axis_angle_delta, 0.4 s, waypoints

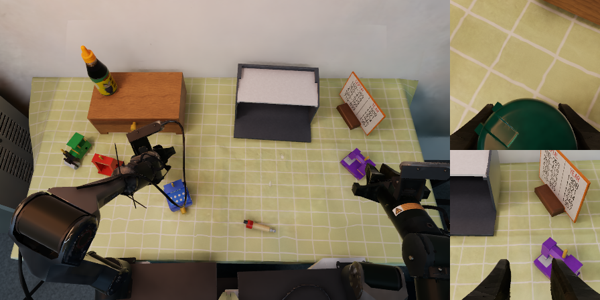R 217 -301 243, 82 -2 -57, -4 -100 -1, 26. L 317 251 58, 46 24 -86, 45 -89 0, 36. Camera -13 19 861, 40 2 -91, 2 -100 -1

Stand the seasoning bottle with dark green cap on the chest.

right position: 0.0 0.0 0.0; gripper: 2.5
left position: 5.0 -0.1 14.0; rotation: -0.02 0.03 -1.00 9.6; gripper: 0.0
